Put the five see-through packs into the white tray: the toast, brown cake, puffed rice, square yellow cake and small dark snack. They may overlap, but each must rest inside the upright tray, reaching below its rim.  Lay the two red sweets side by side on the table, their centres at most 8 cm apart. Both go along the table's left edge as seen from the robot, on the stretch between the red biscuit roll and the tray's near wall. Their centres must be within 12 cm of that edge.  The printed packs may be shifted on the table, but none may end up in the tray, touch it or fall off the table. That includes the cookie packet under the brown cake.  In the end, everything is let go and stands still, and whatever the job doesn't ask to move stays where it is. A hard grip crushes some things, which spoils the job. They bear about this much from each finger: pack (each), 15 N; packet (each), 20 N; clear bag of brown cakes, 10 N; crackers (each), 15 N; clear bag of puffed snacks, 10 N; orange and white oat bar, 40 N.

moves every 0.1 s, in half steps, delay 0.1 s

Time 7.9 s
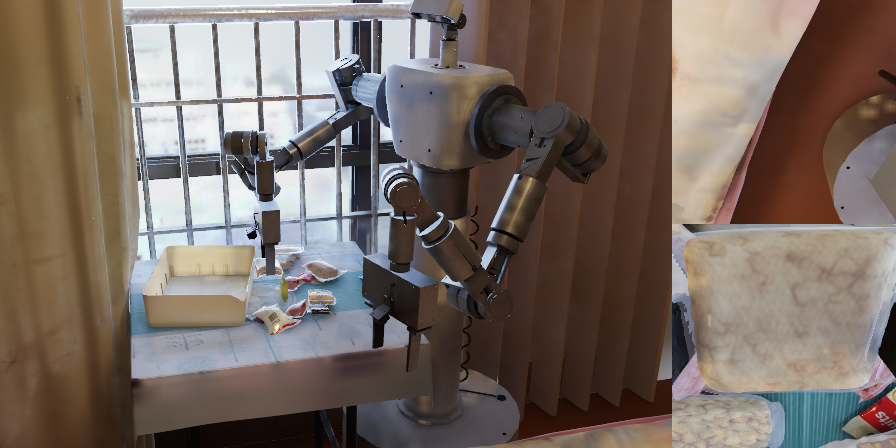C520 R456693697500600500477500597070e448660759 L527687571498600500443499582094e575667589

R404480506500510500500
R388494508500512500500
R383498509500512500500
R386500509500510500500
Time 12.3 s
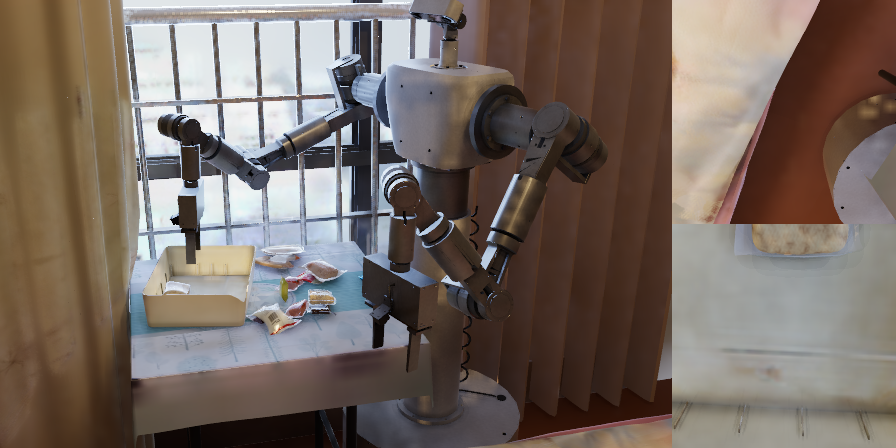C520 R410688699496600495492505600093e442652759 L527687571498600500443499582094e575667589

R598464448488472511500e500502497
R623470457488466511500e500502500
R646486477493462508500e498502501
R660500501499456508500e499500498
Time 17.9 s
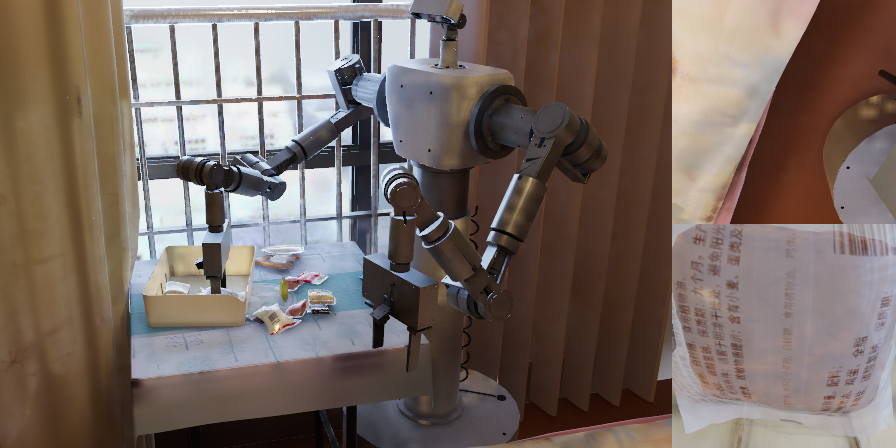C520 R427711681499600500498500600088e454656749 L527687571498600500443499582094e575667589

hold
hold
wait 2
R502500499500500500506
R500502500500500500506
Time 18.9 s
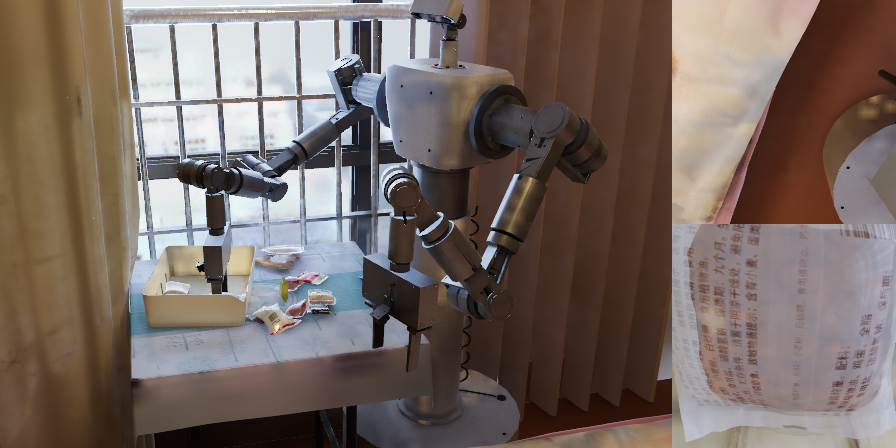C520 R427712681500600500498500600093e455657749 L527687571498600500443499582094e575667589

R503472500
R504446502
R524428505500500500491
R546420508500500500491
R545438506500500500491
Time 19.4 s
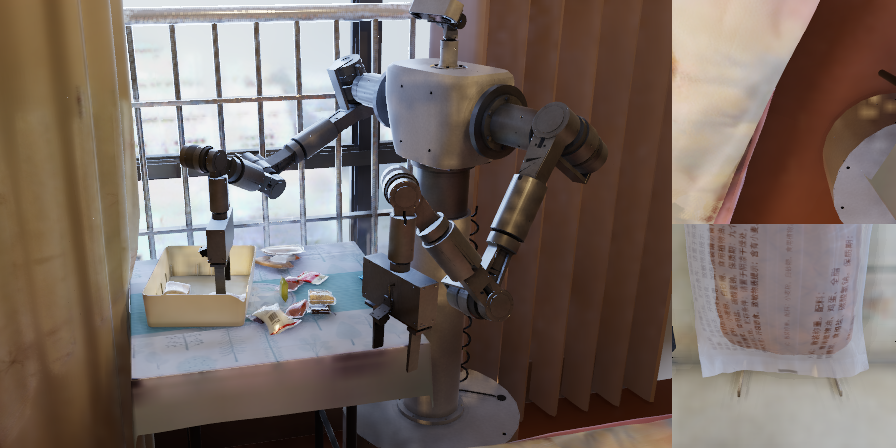C520 R431700682500600500498500600087e454654747 L527687571498600500443499582094e575667589

R536456505500500500493
R520478503
R503496500
hold
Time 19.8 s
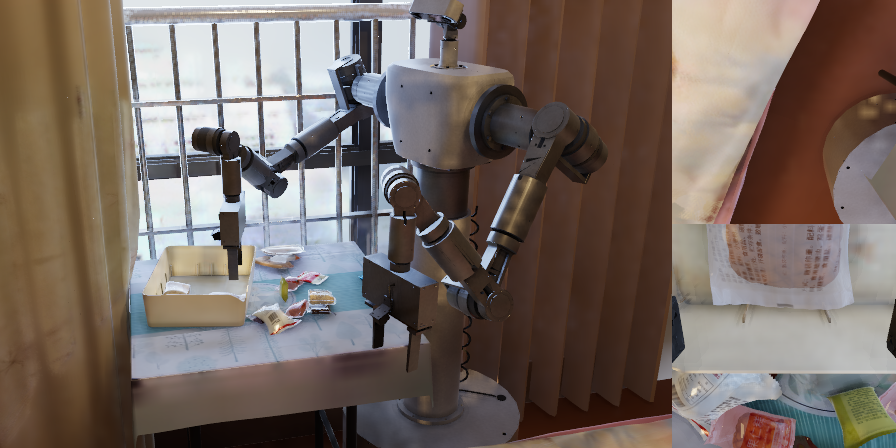C520 R438692683499600500497500600081e455653745 L527687571498600500443499582094e575667589

Re508502494
R506498495500492500500e500498500
R522492483495474504500e492496503
R545486473492452506500e494500505
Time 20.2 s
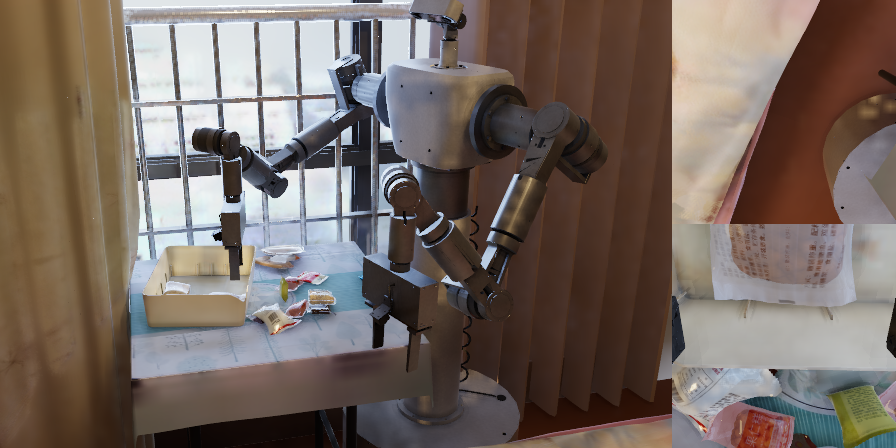C520 R439692682499600499492501600081e455653745 L527687571498600500443499582094e575667589

R571486468490430507500e494498502
R595492473492412509500e492500503
R616500487496402508500e491498504
R627514511502398509500e488496504
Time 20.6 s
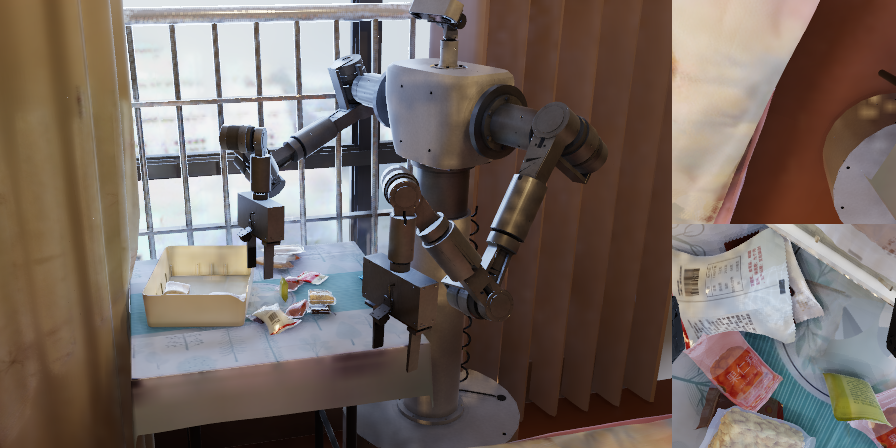C520 R457690676497600492439504579081e453653746 L527687571498600500443499582094e575667589

R625526535506400505500e489496506
R616532553510406503500e489496506
R594536564513420500500e491496504
R569528558512438499500e492496503
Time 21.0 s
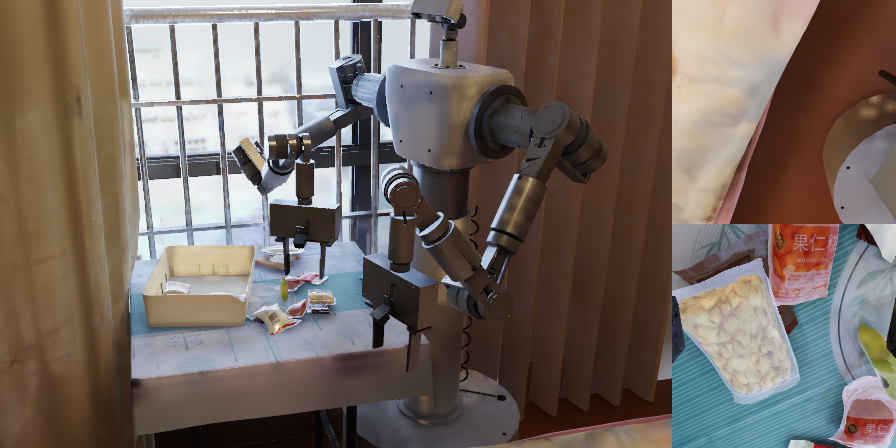C520 R482695685499600496401500517081e451652747 L527687571498600500443499582094e575667589

R539516535507464500500e496498501
R513504510503488500500e500500500
hold
hold
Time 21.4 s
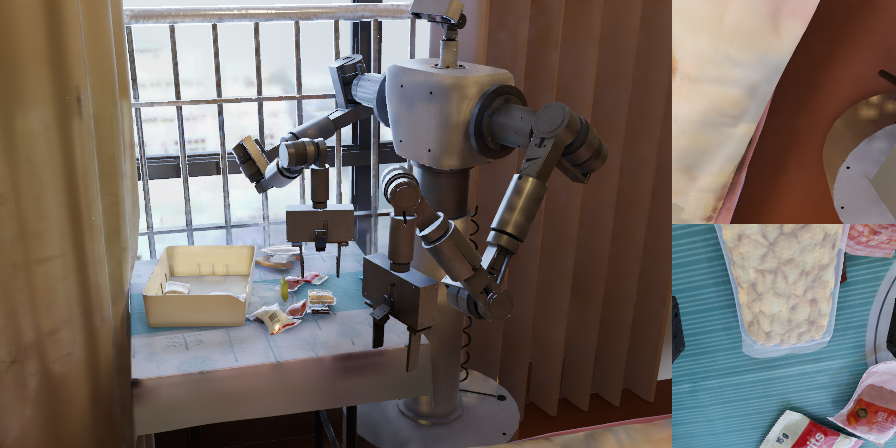C520 R489699692500600501400500494081e449651748 L527687571498600500443499582094e575667589

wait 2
R499520498497498500500
R500544500497494500500
R501552502e527552522
R500552500e539558521
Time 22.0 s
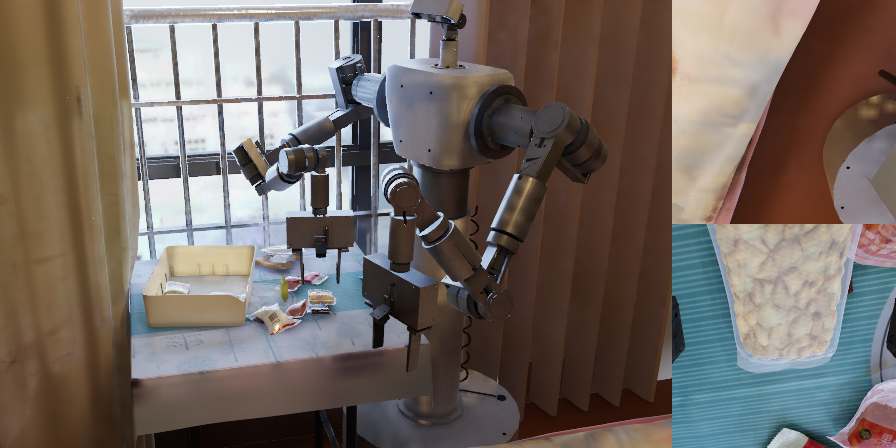C520 R489704691500600499400500491081e450654750 L527687571498600500443499582094e575667589

R503550500
R502542499
R500524500500500500495e528534511
R500508500500500500495e535534506
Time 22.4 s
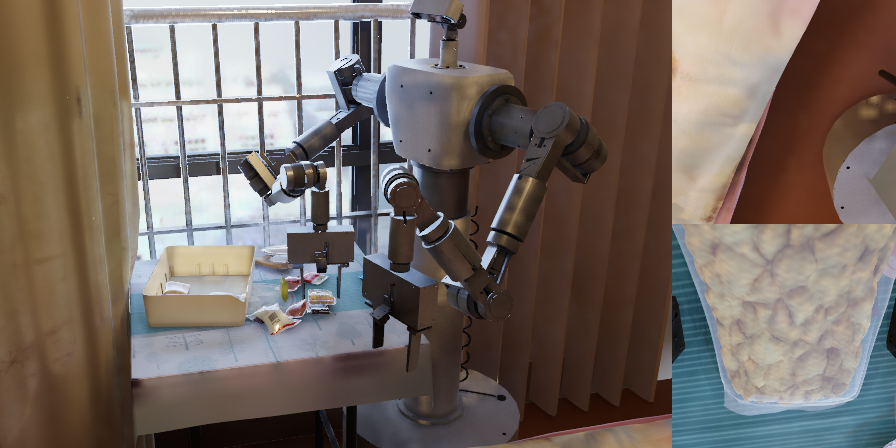C520 R489713691500600499400500491080e455663754 L527687571498600500443499582094e575667589

R498504501500502500495
R502500499500500500495
R500500500500500500495
R500500500500500500495
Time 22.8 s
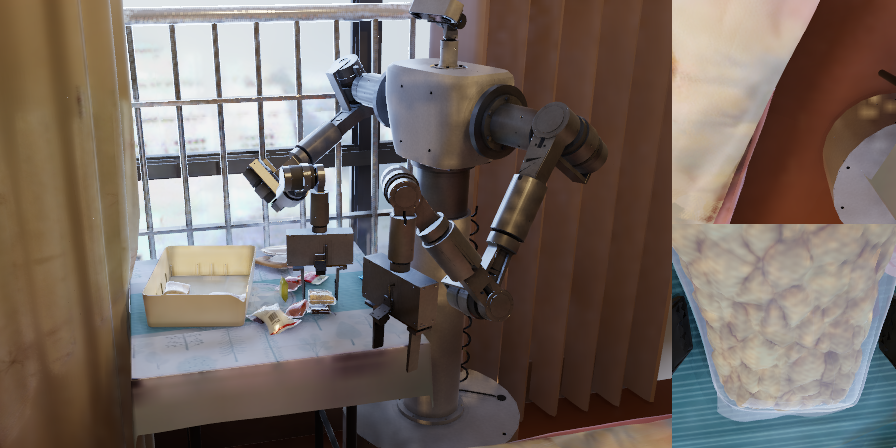C520 R489714691500600499400500491074e459667755 L527687571498600500443499582094e575667589

R500500500500500500495
R500500500500500500495
R500500500500500500495
R500500500500500500495
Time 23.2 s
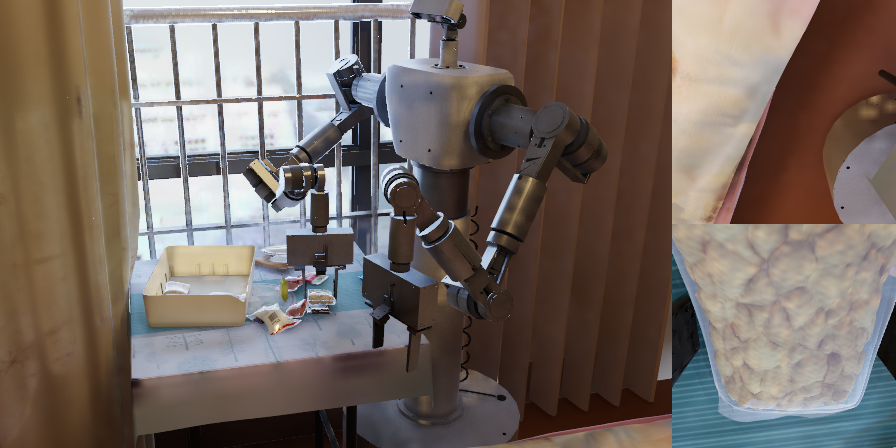C520 R489714691500600499400500491068e459667755 L527687571498600500443499582094e575667589

hold
hold
hold
R500472500
R500442500
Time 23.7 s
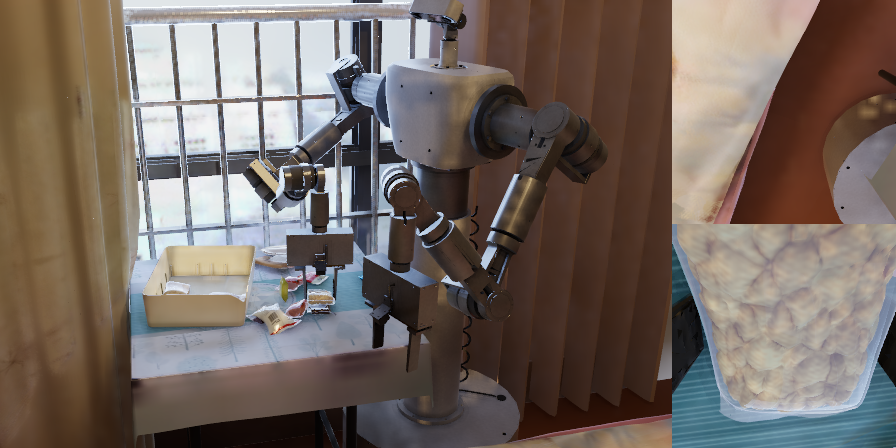C520 R489714691500600499400500491065e459667755 L527687571498600500443499582094e575667589

R495412496
R489398496498500501500e507466460
R461402492495502504500e494462469
R436412489495502504500
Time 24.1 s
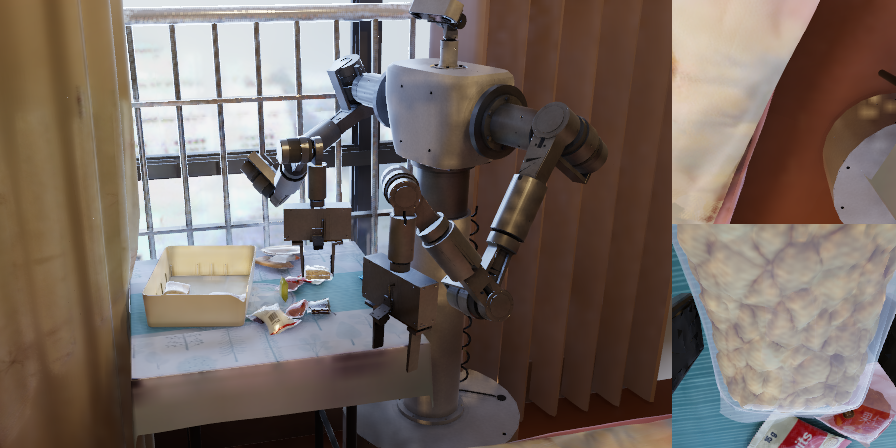C520 R488698691499600500400499492065e458660748 L527687571498600500443499582094e575667589

R408444485495502504500
R391472482495502504500
R382488484495502504500e461484528
R380496481494504505500e471492527
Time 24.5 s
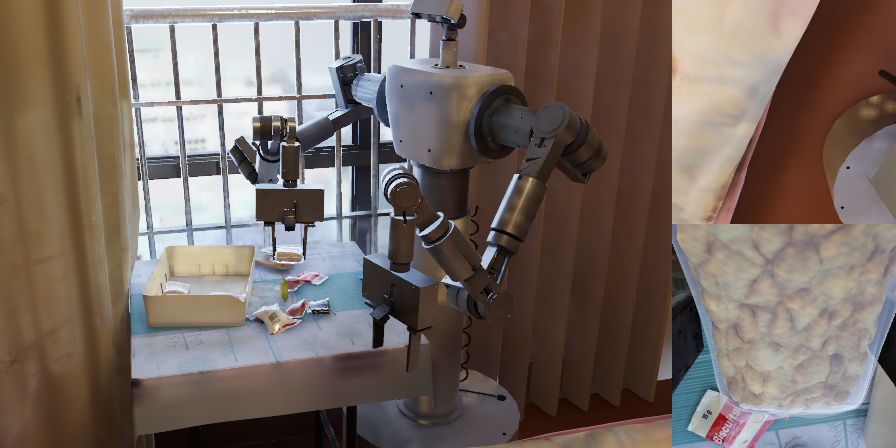C520 R467684688496600495400496492065e448650749 L527687571498600500443499582094e575667589

R384500483495504504500
R385502485497502502500
R382500484495504504500
R384500483495504504500e495496504
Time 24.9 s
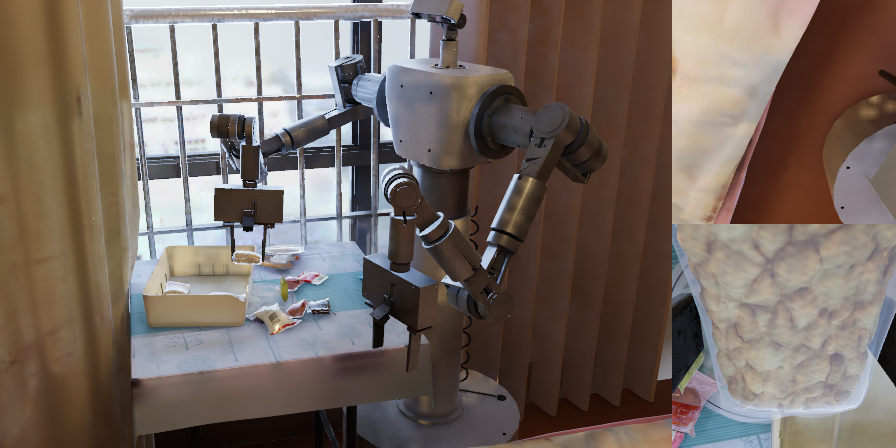C520 R445684684495600492400494493065e442647754 L527687571498600500443499582094e575667589

R384500483495504504500
R383498481495504504500
R388512482495502504500
R392526484494504502500
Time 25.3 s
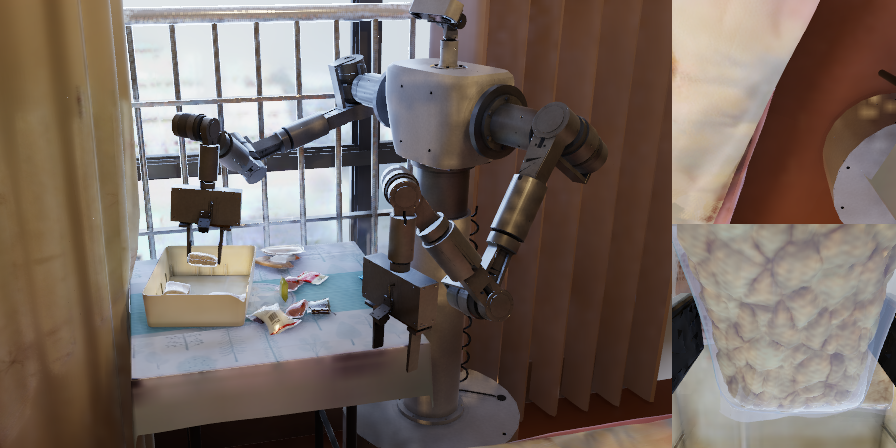C520 R416685680491599488401490496065e441645754 L527687571498600500443499582094e575667589

R425562487
R454596495
R479594499
R496578501e527538502
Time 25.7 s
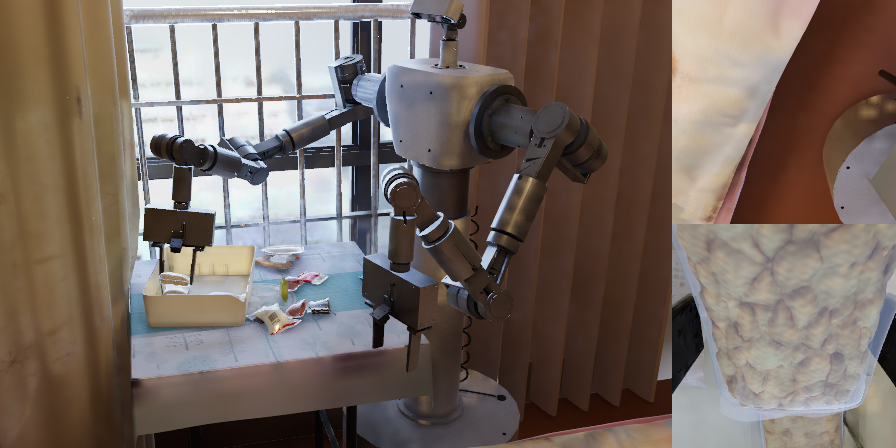C520 R401699677490598486401490497065e443647753 L527687571498600500443499582094e575667589

R503562500e527534499
R503548500
R500524500
R500506500
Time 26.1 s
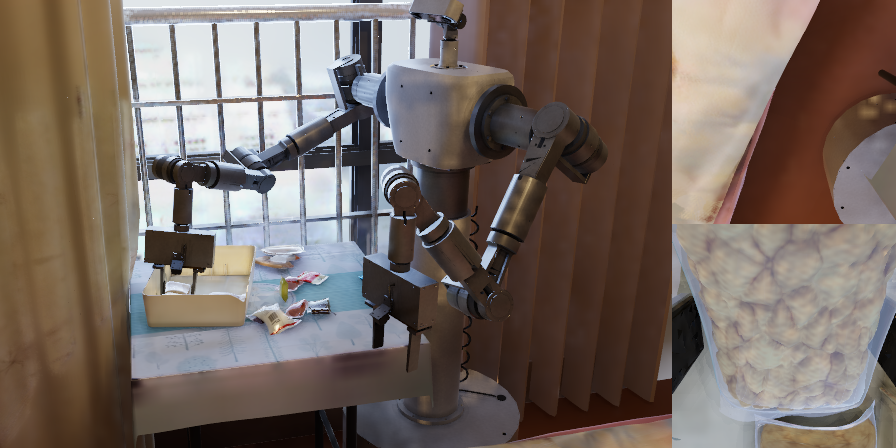C520 R401711678490599486401490497065e446653754 L527687571498600500443499582094e575667589

hold
hold
hold
R500500500500500500509
R500500500500500500509
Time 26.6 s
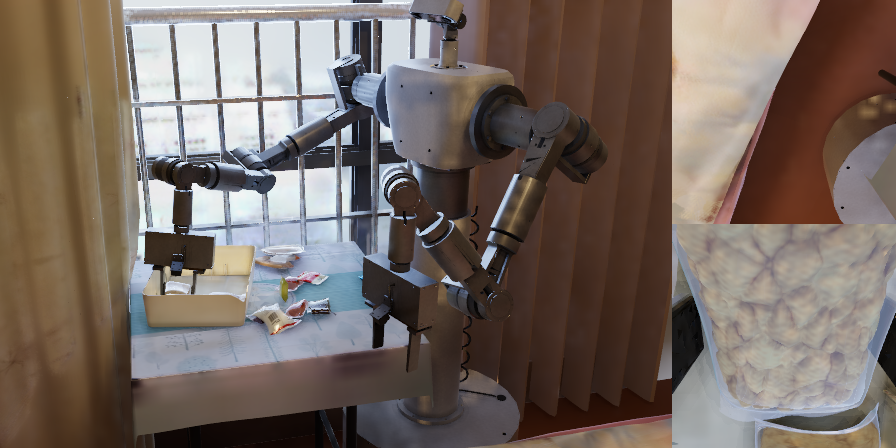C520 R401711678491599486401490497065e447653754 L527687571498600500443499582094e575667589

hold
hold
hold
hold
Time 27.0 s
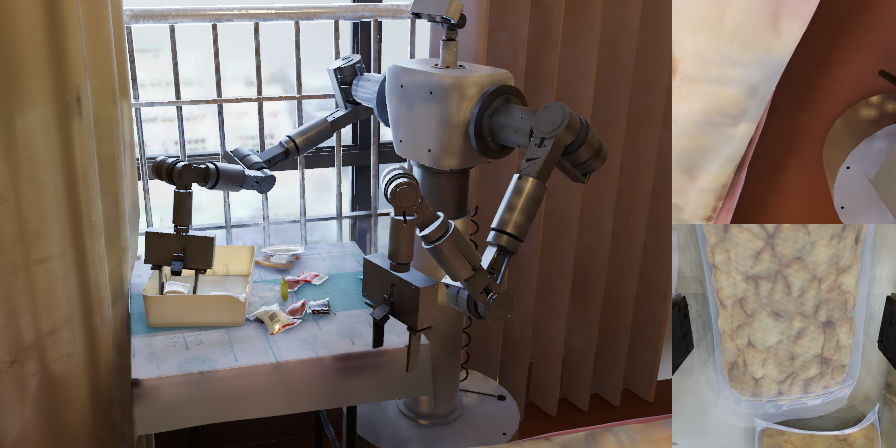C520 R401711678491599486401490497074e446652754 L527687571498600500443499582094e575667589

R505474504
R509448506
R527428502498500501489
R544418502498500501489
R542436498500500500489
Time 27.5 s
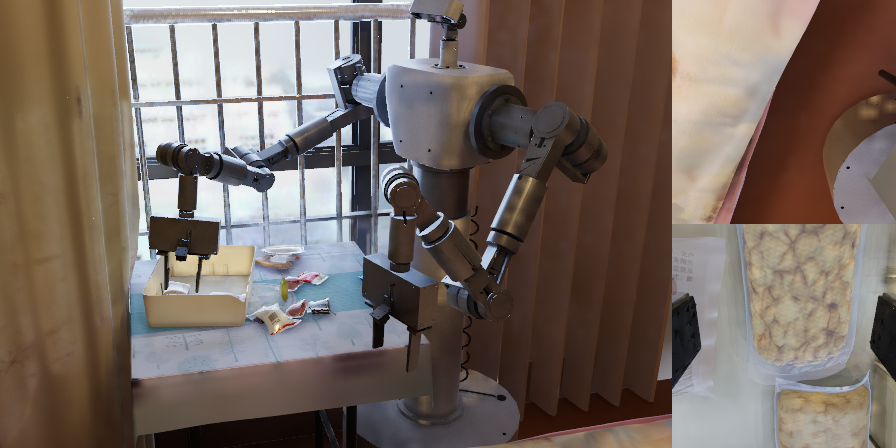C520 R406700679490598486401489497066e446651753 L527687571498600500443499582094e575667589

R535454496500500500491e517496477
R518478497e517500482
R504496499
hold
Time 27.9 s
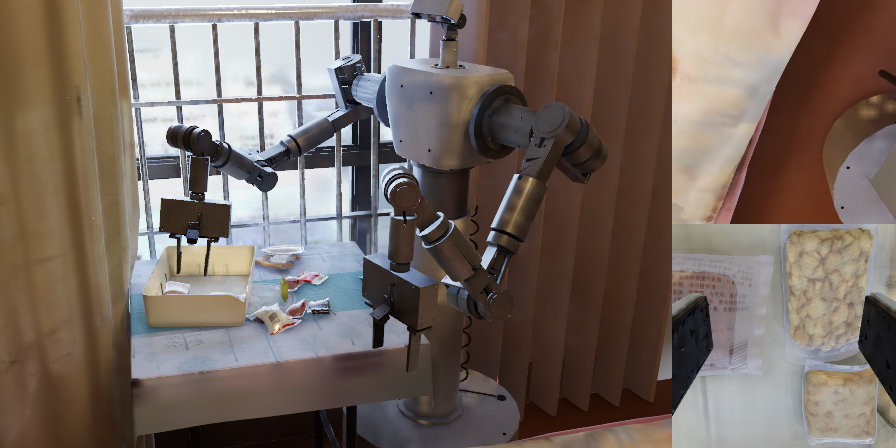C520 R412691677490598485401489497058e448651750 L527687571498600500443499582094e575667589

hold
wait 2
R511498494501494502500e500498497
R542492476501472504500e505498494
R583488457500446507500e509500488
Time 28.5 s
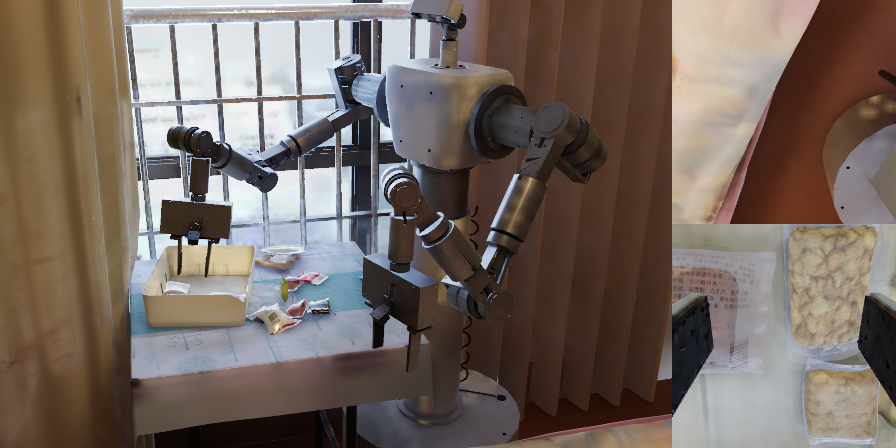C520 R413691677490598486401488492057e449651750 L527687571498600500443499582094e575667589

R621490448502424509500e512502486
R656498454504408509500e515500483
R679510474510396510500e515500483
R688524500513390507500e514500482
